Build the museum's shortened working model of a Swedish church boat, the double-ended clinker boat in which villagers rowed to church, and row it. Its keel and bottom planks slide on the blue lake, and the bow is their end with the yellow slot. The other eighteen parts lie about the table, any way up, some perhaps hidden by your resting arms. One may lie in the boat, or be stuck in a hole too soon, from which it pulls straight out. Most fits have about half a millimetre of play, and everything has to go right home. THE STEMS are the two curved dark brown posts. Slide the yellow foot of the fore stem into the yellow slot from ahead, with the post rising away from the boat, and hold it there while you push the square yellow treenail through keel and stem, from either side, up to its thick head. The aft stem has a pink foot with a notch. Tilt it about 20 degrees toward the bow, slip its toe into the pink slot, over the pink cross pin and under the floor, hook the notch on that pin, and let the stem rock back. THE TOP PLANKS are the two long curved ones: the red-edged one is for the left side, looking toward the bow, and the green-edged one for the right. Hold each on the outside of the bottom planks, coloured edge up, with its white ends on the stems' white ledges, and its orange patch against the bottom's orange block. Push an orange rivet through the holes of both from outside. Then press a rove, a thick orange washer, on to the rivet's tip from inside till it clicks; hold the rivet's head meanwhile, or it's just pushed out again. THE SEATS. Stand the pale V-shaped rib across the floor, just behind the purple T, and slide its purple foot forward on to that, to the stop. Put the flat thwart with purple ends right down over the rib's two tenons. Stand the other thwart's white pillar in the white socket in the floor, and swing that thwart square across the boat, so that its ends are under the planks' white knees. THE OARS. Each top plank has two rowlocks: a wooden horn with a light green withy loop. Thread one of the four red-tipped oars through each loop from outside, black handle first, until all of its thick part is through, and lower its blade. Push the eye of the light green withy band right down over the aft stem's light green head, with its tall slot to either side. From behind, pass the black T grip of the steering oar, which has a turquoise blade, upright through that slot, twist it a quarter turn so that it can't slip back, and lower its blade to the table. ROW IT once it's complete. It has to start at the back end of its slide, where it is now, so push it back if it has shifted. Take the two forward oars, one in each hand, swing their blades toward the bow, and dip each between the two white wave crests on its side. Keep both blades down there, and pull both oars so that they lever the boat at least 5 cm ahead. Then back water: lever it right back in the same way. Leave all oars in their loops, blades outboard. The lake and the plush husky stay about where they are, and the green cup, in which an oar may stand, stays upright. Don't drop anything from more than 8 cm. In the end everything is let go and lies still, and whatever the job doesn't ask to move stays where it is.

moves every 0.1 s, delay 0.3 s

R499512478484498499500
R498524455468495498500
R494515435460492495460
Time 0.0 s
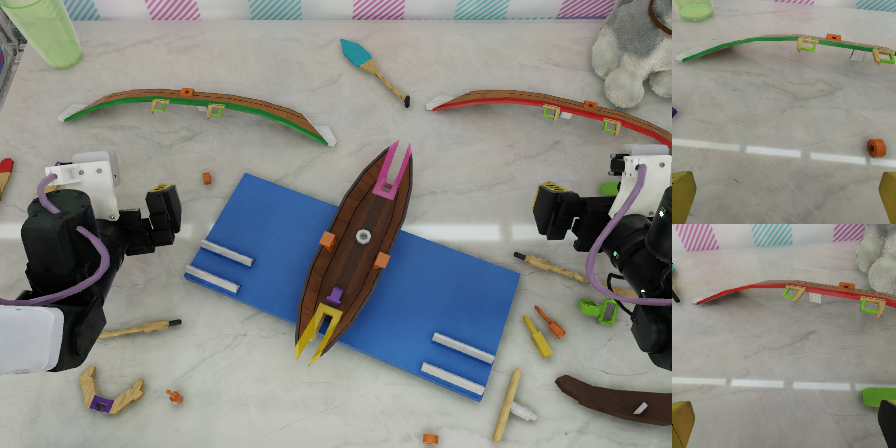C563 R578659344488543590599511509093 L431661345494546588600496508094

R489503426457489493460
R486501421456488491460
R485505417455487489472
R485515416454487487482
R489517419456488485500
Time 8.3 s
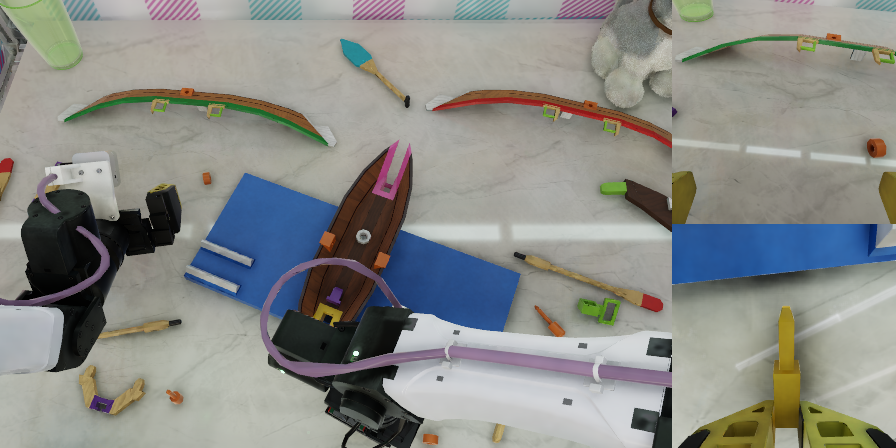C563 R510678277500600500587500451010 L431661345494546588600496508094

hold
hold
hold
R500502500
R500505500
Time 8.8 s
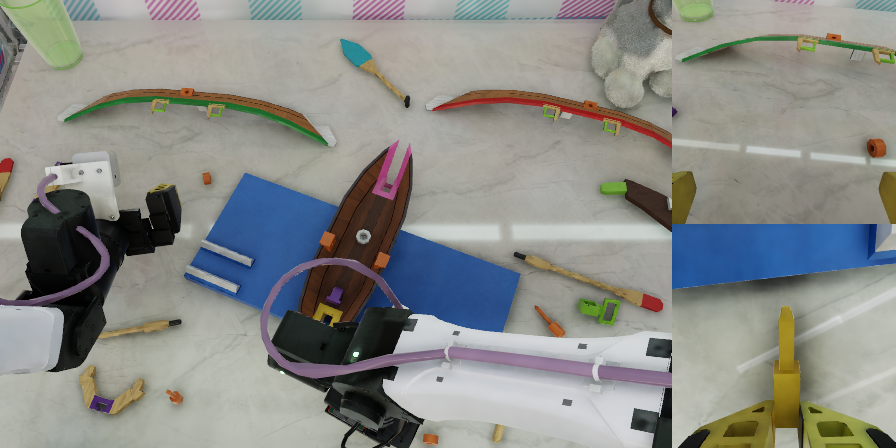C563 R510678277500600502587500451010 L431661345494546588600496508094

R500507500
R500505501
R499504501
R499503501
R500503500
R500503500
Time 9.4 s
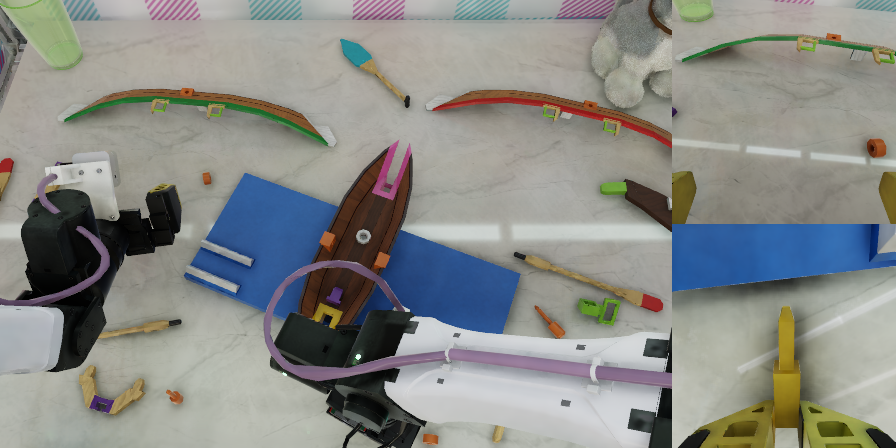C563 R511679277500600502587501451010 L431661345495546588600496508094

R501503500
R501503500
R501502500
hold
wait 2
R500501500500500500517
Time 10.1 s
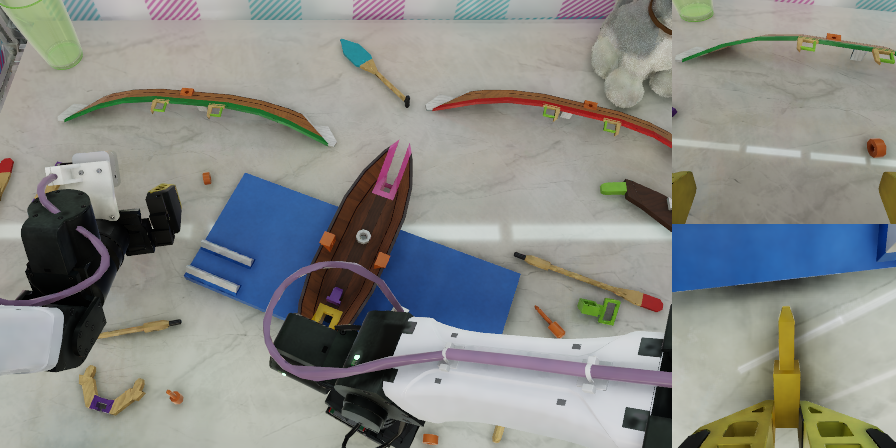C563 R510680277500600502587501451010 L431661345495546588600496508094

R500501500500500500517
R500501500500500500514
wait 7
R505488498499499498500 L503501488494502499500
R510477497499498495500 L507502476487503498500
R514468498499489493500 L516493461486504498460
R513459500500480493500 L525487451487505498460
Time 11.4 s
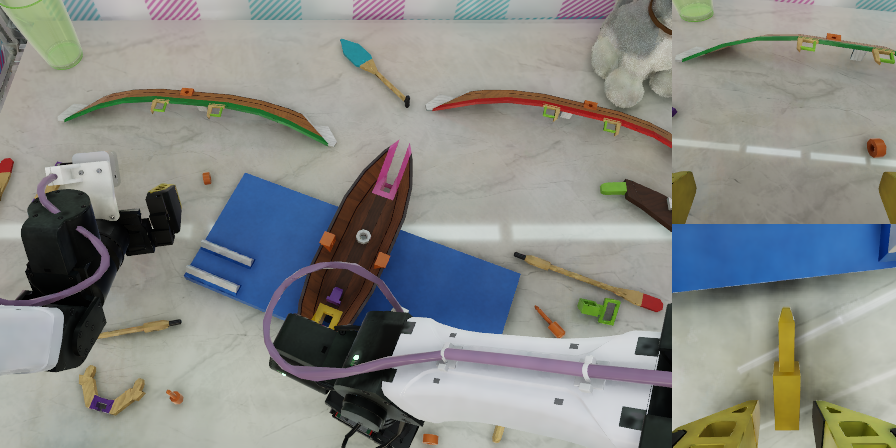C563 R510680277500600502587501451026 L431662345494547588600497508094

R521456504500467493529 L536492443488505498461
R532457506498459491529 L538500438488503499480
R545463506496454489514 L536508438489501501490
R552469507493452487500 L533509440492499502500
R558474507491452487500 L532509444495498502500
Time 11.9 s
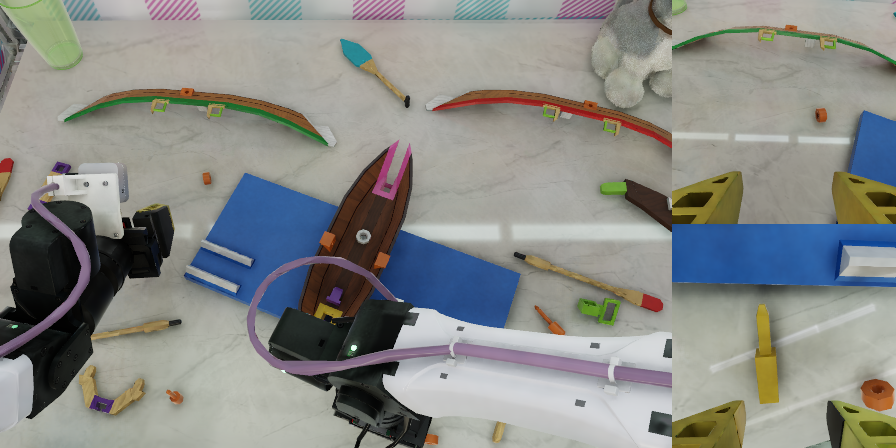C563 R515673277509600501595492468047 L442652332505553585600494498040

R564480504488452485500 L533508447498497502500
R567484503485452485500 L535509450499497501500
R566485503483452486500 L537508453501498500500
R566487503481452488500 L540508457503499499500
R565488502479452489500 L547503461505500497500
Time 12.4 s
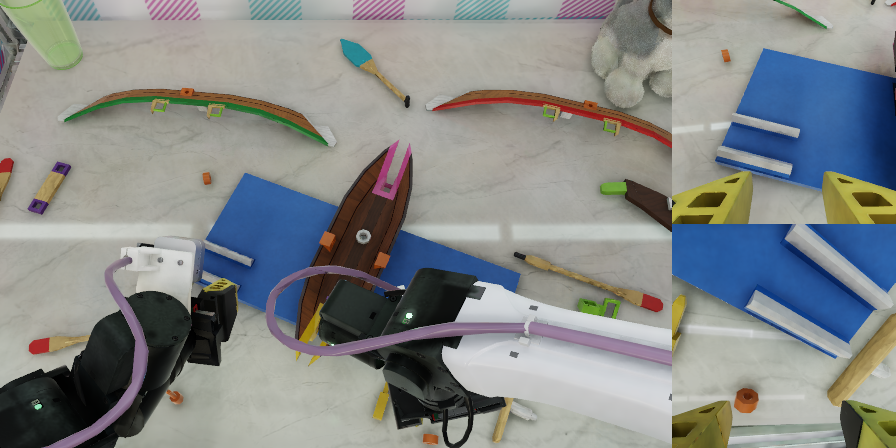C563 R533666280521598501595479522054 L465653307519557580598493481035

R564491502476452490500 L553502462507502495500
R562493501475453491500 L558501463508504493500
R560496501473454493500 L560503467509506492500
R558497500472456495500 L562505471509507491500
R553499499472460497500 L553507481509506491500
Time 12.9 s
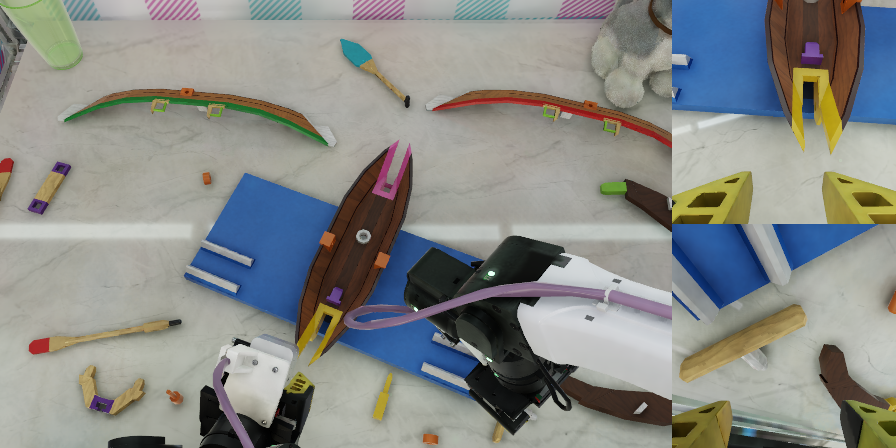C563 R557666283536593493568479571054 L487662285528561574594499465035

R548502499473463498500 L546508488509506491500
R537504498478470500500 L527509500508503494500
R528507498481476501500 L514509507508502498500
R519506496486484501500 L507501509507500498500
R513505495489490500500 L501498508506499499500
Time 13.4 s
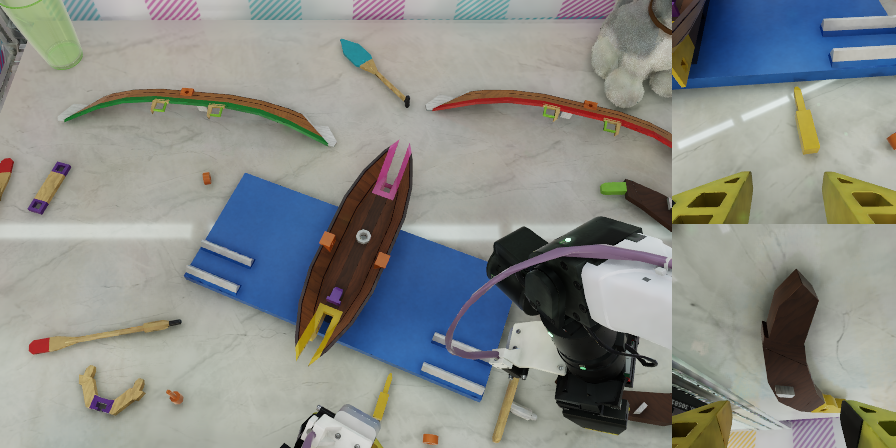C563 R578668283547586480531505595054 L505672273540556572588500452035

R507502495493494500500 L497496507505498500500
R504499497496496500500 L495497507505497501500
R503498497497498500500 L494498507505497502500
R503497496 L494499507504497502500
R503497496 L494499506504497502500
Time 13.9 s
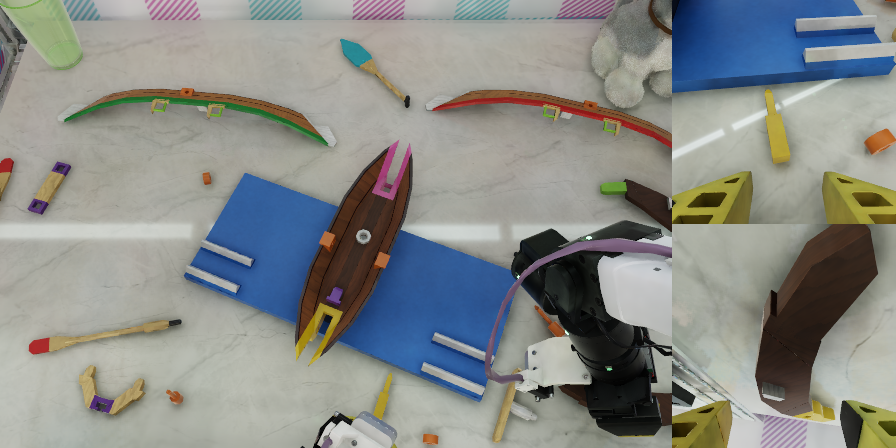C563 R584671282549584476516518597054 L509674272544553572586498449035

R503497496 L495500505503498502500
R503497496 L496501503
R503497496 L497501502
R502497496
R502497496
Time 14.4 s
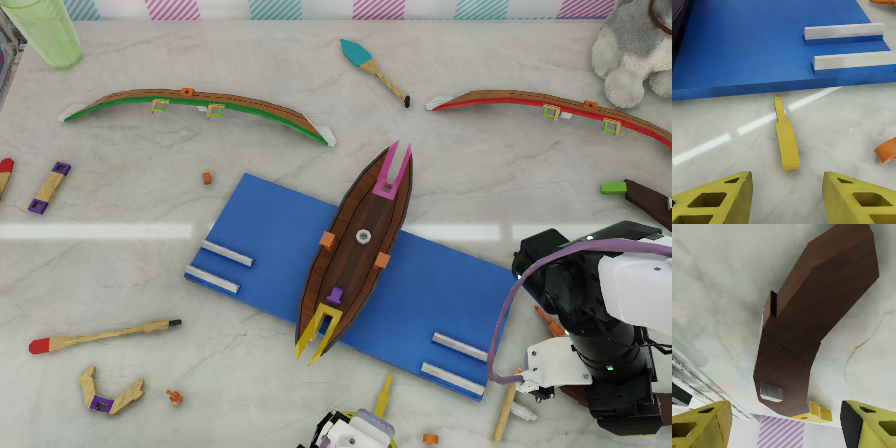C563 R584671282549584476514519597054 L508673274542551575587501451035

R502497496
R501497497
R501498498
hold
hold
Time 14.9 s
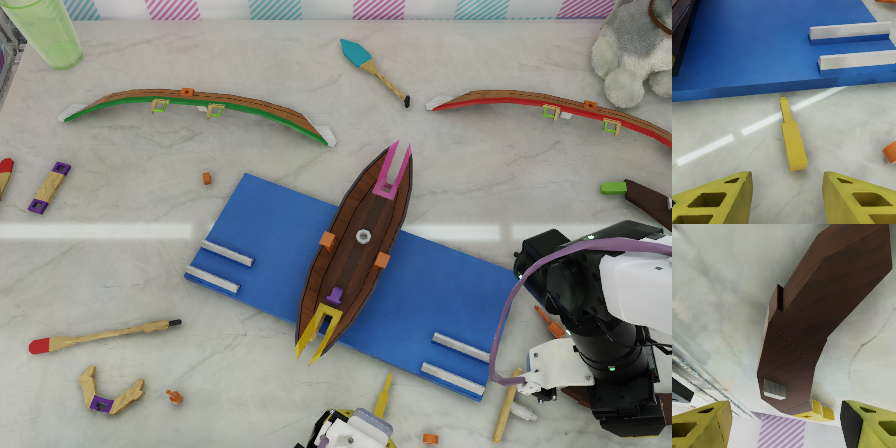C563 R584671281550583475514520597054 L508673274541551576587502451035

hold
hold
R503509503503500501500 L497503501499494501500
R507519505505499502500 L493505502500488502500
R510522501504500501500 L501504502500484501500
R508520502504500501500 L510501501500483499500
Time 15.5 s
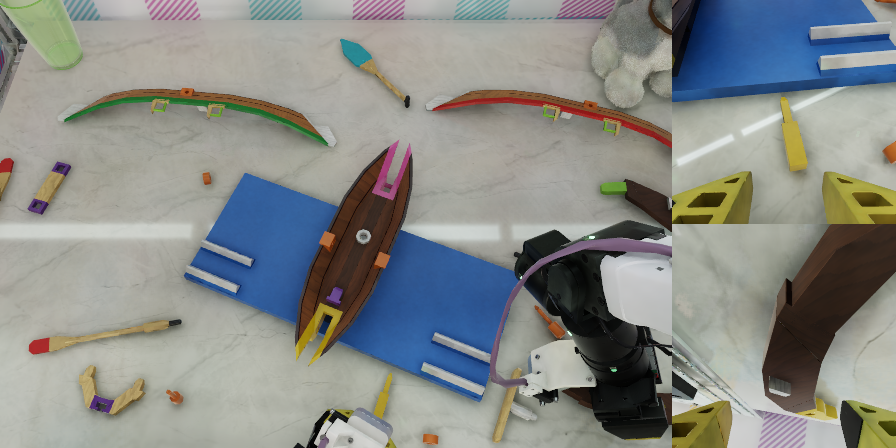C563 R585671281550583475514521597054 L508673274541551576587502451035

R502514506504500502500 L508499500500488498500
R499510509504499502500 L505500503500493498500
R497507510504499502500 L502502505501498500500
R497506509504499501500 L506502506
R497506508503499501500 L508502506501501499500
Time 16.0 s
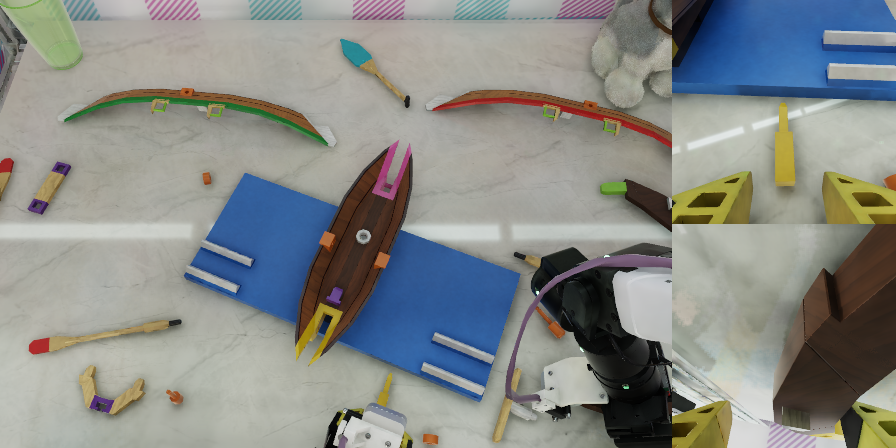C563 R589676277550582472516522596054 L511675276530551580594500465035

R497506508503500501500 L509500504
R498505506 L507501504500501499500
R498504504 L503504504
R499502502 L501506506500499501500
L500506504
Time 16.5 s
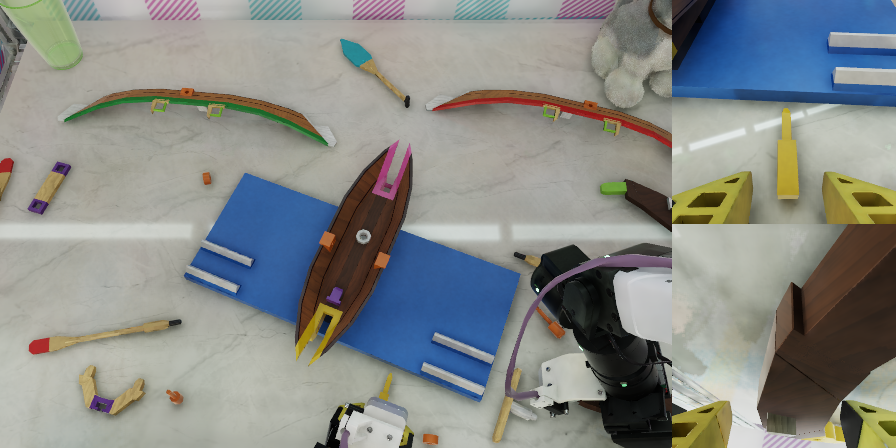C563 R589676279550583475515520597054 L511676278529551581594500466035

L500506502
L502503500
L502502499
L501503499
L501503499
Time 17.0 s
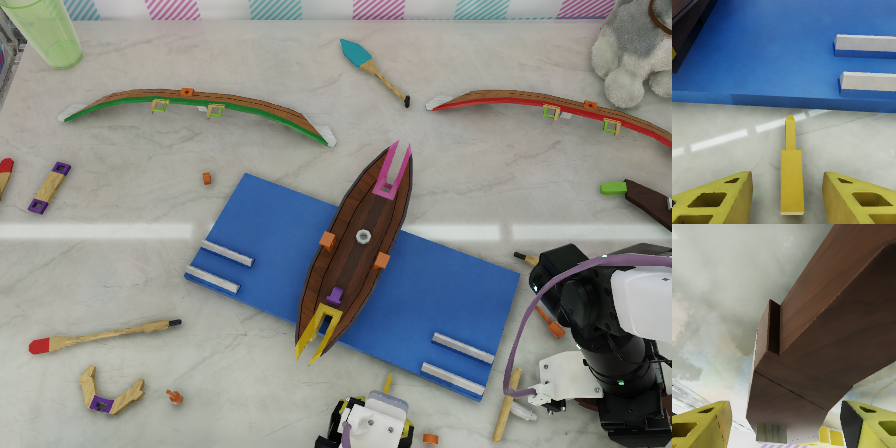C563 R588677279549583476515519597054 L511677280528550582594501467035

L501502499
hold
hold
hold
hold
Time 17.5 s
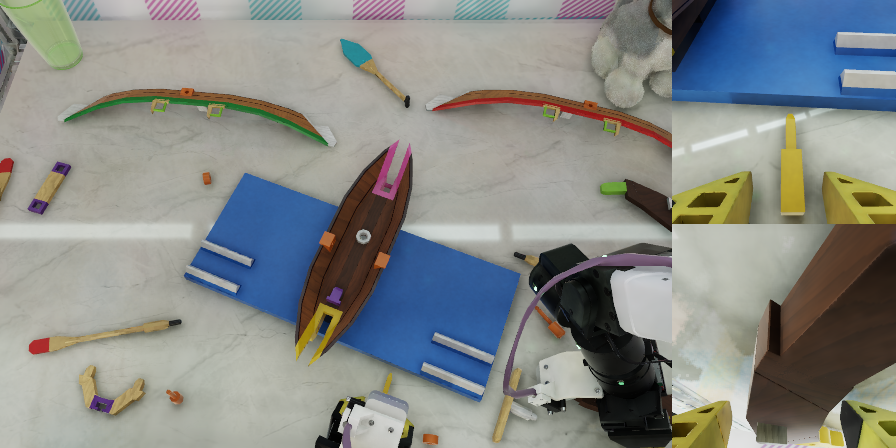C563 R588677279549583475515519597054 L511677280528550582594501467035

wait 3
R500500500500500500460 L501500499499500500465
R500500500500500500460 L501500499499500500465
R500500500500500500465 L501500499499500500487
R500500500500500500468 L501499500500500500491
R500500500500500500468 L501500500500500500491
R500500500500500500468 L501500500500500500491
hold
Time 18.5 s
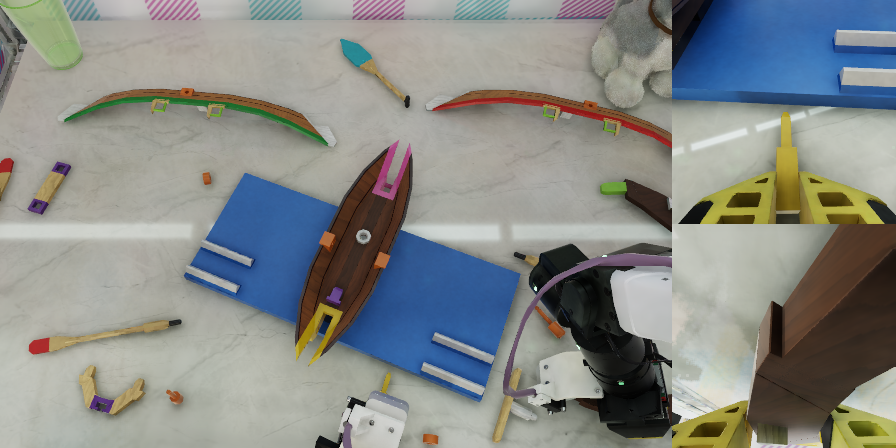C563 R588677279549583475515520597032 L511677280528551581594501467010

hold
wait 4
R501487497499501499490 L495491500500500504491
R501475494498502499490 L491482500500500507491
R492467503509505501490 L482467500500500506491
R483463512520509503490 L475454500500500504491
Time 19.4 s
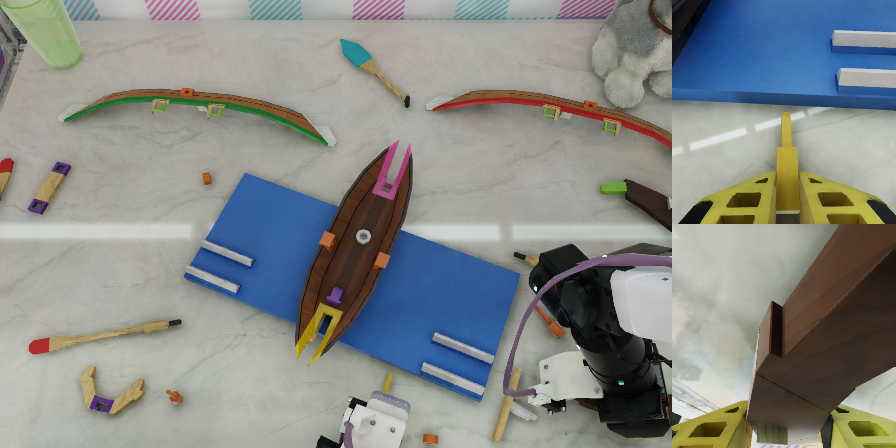C563 R588677279549583475515520597032 L512677280528551581594501467010

R471462514531512508490 L458445499500500503491
R461462512536514511490 L441448499500500505491
R453463505538515517490 L423456499500499508491
R447463501539516521490 L417461499501499510491
R440464497538516527490 L414466499501499510491
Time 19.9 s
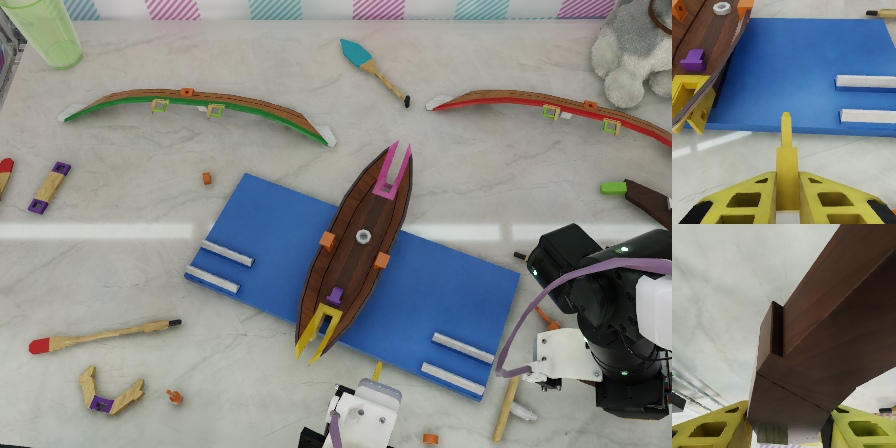C563 R583666284546589492519498598032 L506662280527552581594503467010

R435464496538515532490 L412468500502499510491
R429464494536512536490 L414473501502498508491
R425462493534510540490 L417477502503498506491
R418462491530507542490 L430488502503498504491
R411461489528504545490 L441493503504498502491
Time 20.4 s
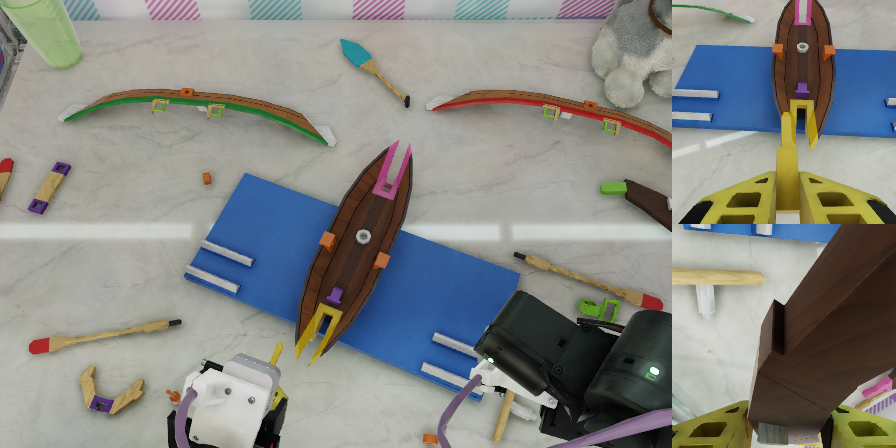C563 R560653283521592534528461588032 L479642280528553580594502467010

R406461485524500546490 L461501503504498501491
R403463481520496545490 L476508504504499500491
R402464478517493543490 L486508505504499500491
R400464475515491542490 L491505504504499499491
R398466472514488540490 L494501504505499500491
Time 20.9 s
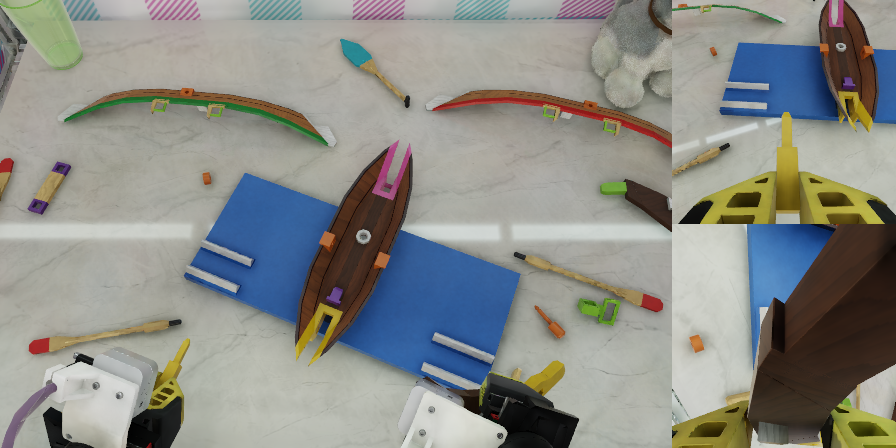C563 R531644274485578560536448577032 L460637279529554579594499466010

R397467470514486537490 L494501504505499500491
R401476472515484533490 L494501504505499500491
R405484474516483529490 L495501504504499500491
R424500485516485523490 L496500503504499500491
R443515494516487517490 L497499503
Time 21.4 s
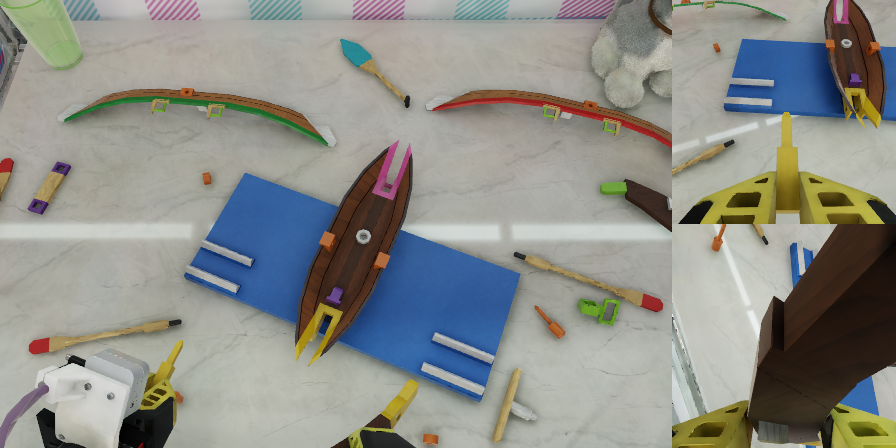C563 R499643264453558566536445575032 L458638279530554579594499466010

R466520504513491512490 L498499502
R479517508509495511490
R488506511505498511490
R492502508502499511490
R492494504500500511490
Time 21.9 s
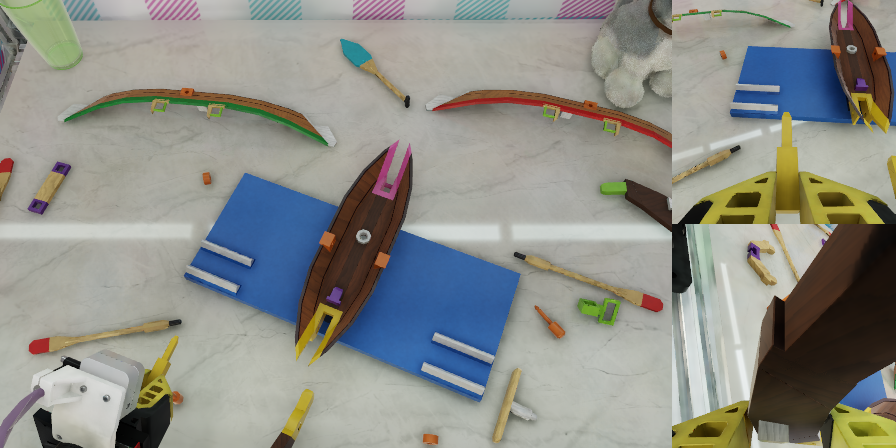C563 R479658260438545564523432569032 L457638280529550581594500467010

R491489502499500511490
R491485501498500512490
R491485501498500511490
R492486501498500511490
R493487501498500510490
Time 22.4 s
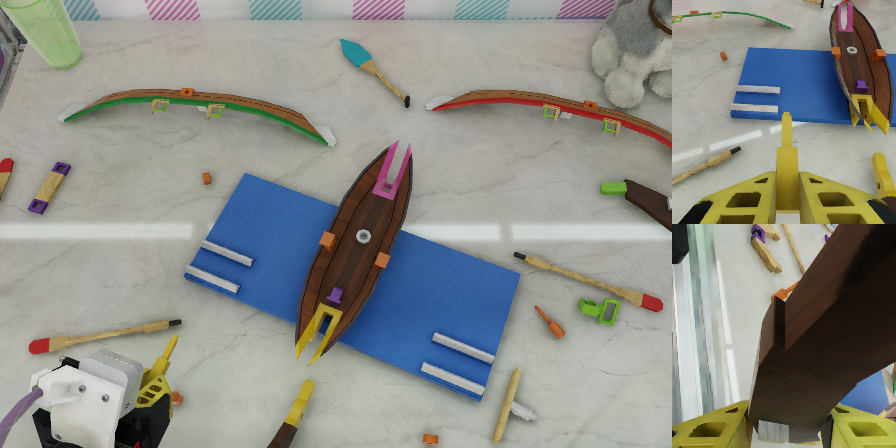C563 R479663262438542566521428566032 L457638280529550582594500467010

R493488500498500510490
R493488499498500509490
R493489498498500508490
R494491499499500506490
R496494499499500504490
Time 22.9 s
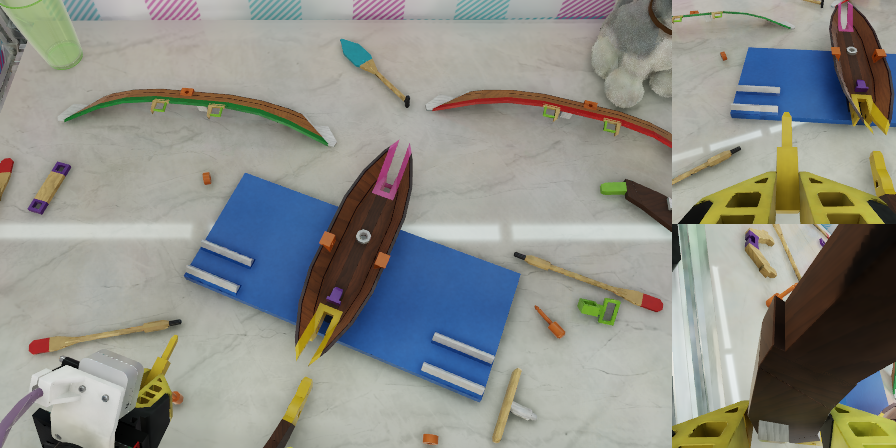C563 R479662263436540566524429567032 L457638280529550582594500467010

R498497499
hold
hold
hold
hold
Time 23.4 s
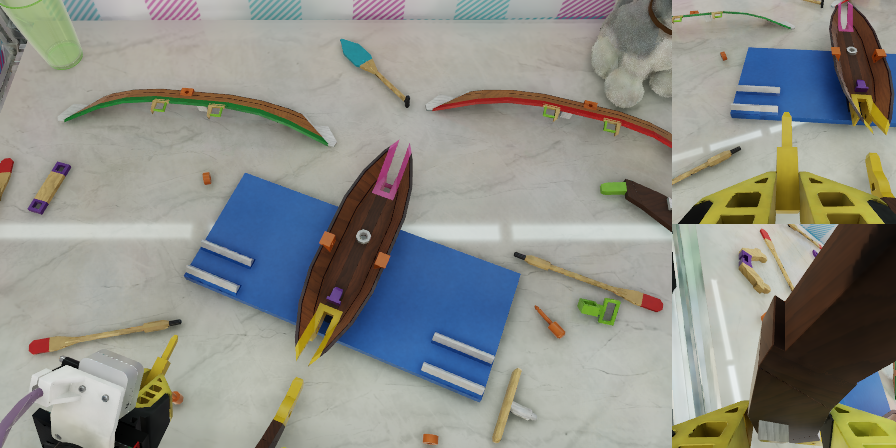C563 R477660263434537565528432567032 L457638280529550582594500467010

R501500504500499500490
R501500508500498501490
R504502513
R504502515
R503500513
R501497511
R500495507500497501490
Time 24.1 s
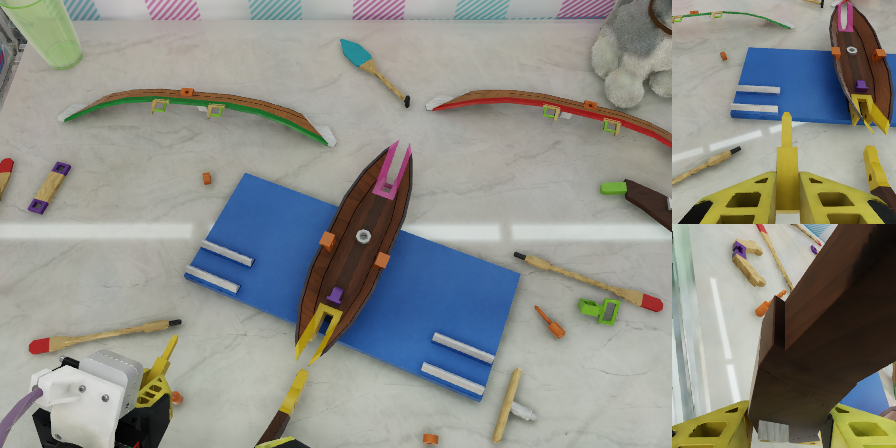C563 R479661266434537566528431567032 L457638280529550582594500467010

R500494506
R500494505499498501490
R501493506
R501493506500500502490
R502494505
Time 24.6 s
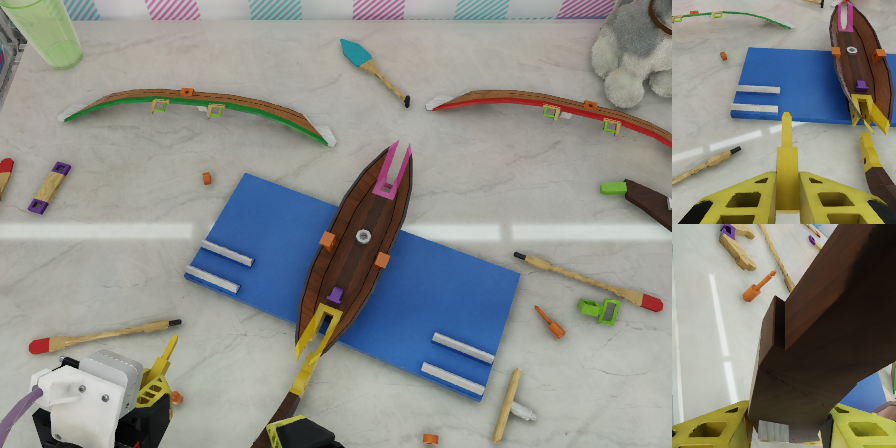C563 R481663271435538565527431567032 L457638280529550582594500467010

R500493502
R499493501
R498492500
R498492500
R498493499
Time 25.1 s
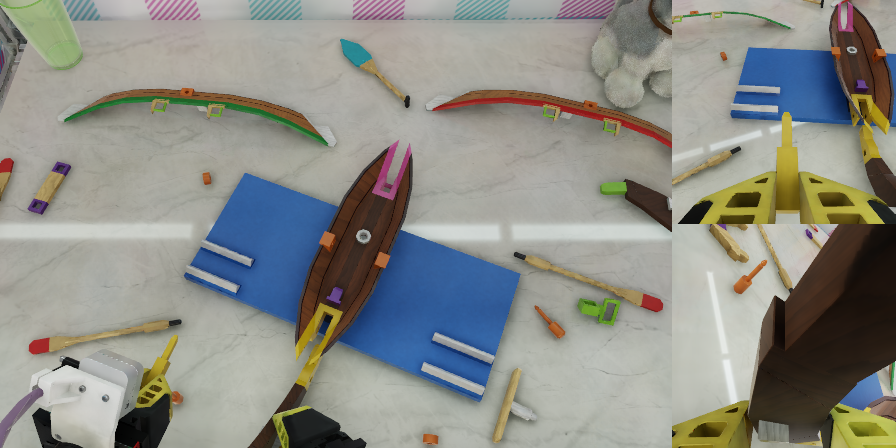C563 R482663273436539566527431567032 L457638280529550582594500467010

R498493499
R498494499
R499496500
R499498500
hold
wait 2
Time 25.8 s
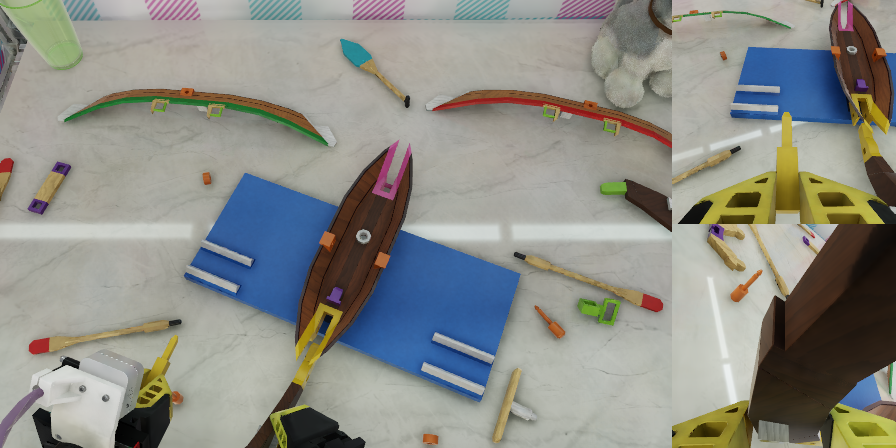C563 R482661273434537566528431567032 L457638280529550581594500467010

R500500502
R500500504499499500490
R502500506
R503500507
R503500505
R501500502
hold
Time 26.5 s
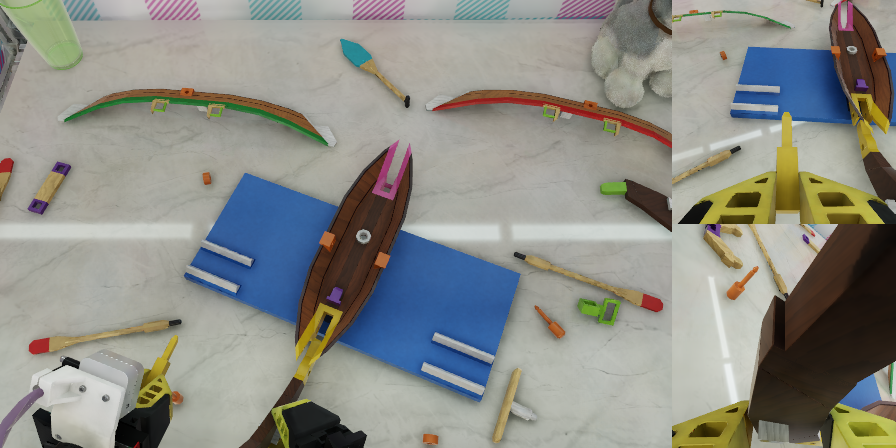C563 R482661275434538565528432568032 L457638280529550581594500466010

R498499499
hold
hold
hold
hold
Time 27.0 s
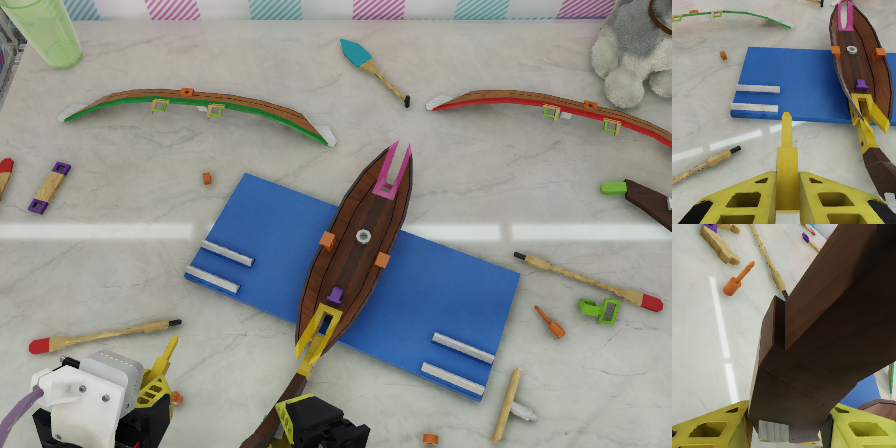C563 R483662276434538565527432568032 L457638280529550581594500466010

R501500503
R501499507
R503499510
R504499512
R504498512
R504499510
R502499506
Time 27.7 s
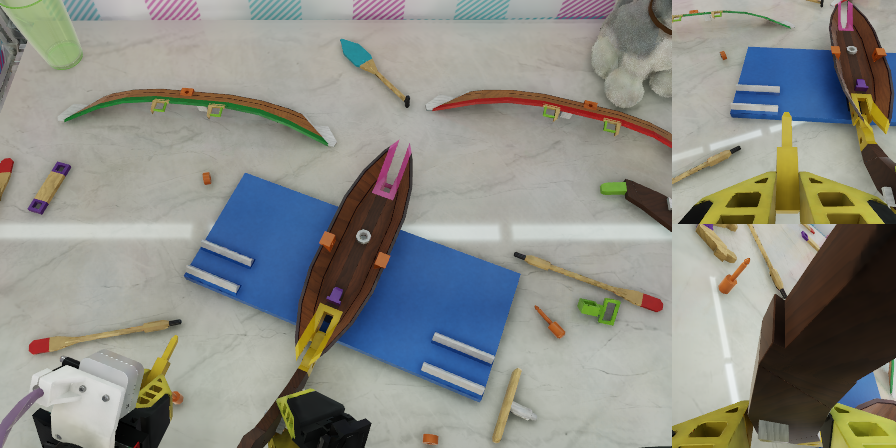C563 R483662278434538565528432568032 L457638280529550581594500466010

R502499505
R503499506
R504500507
R504500506
R502500504
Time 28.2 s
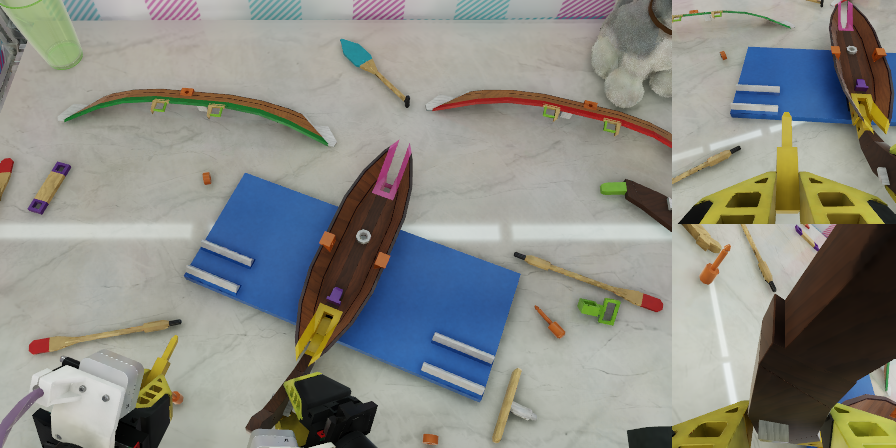C563 R485662281434538565528432568032 L457638280529550581594500466010

hold
hold
hold
hold
R501498502
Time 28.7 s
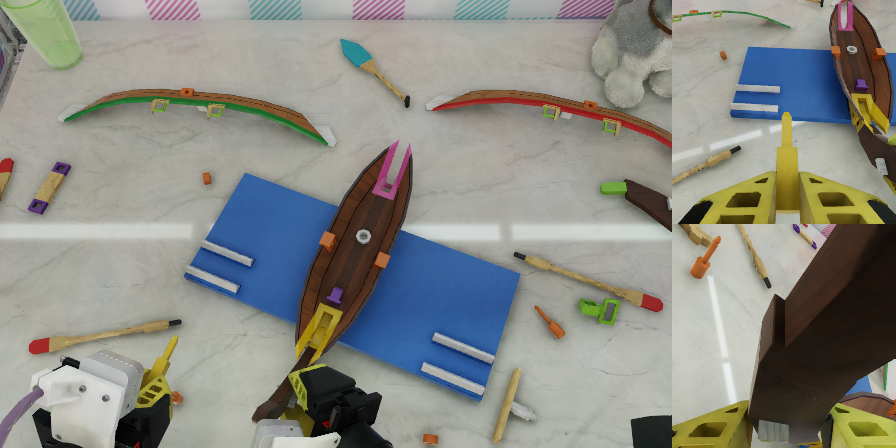C563 R486662283434538565528432568032 L457638280529550581594500466010

R501497504501499501490
R502498506
R503500507501500500490
R502500506
R501500503
hold
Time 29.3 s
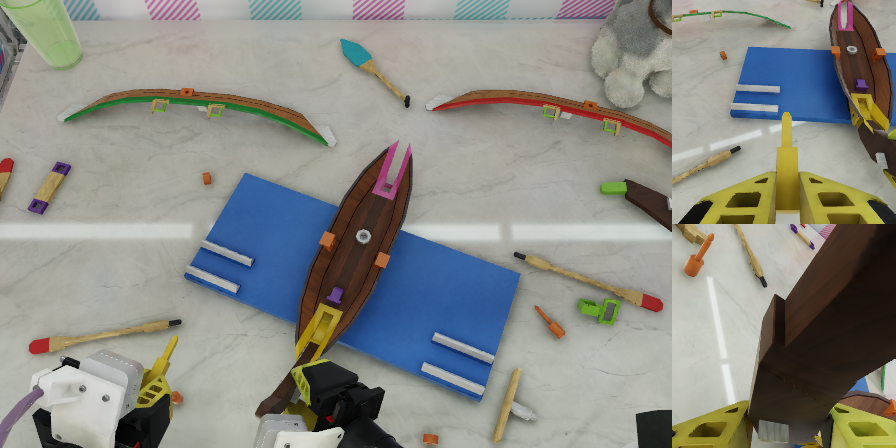C563 R487661285433537565528432568032 L457638280529550581594500466010

hold
hold
L501500498497504509491
L502500496494509519491
L505497496490513528491
L510494497488517534491
